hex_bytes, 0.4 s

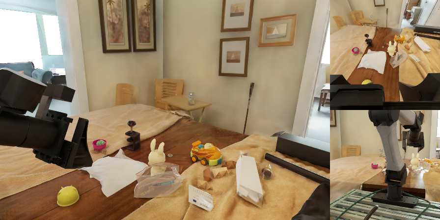R -203 246 432, 44 48 76, 87 0 -50, 72. Camera 427, 0 28 96, 100 -1 0

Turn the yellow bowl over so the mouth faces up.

57E72A949BC2A095B1062
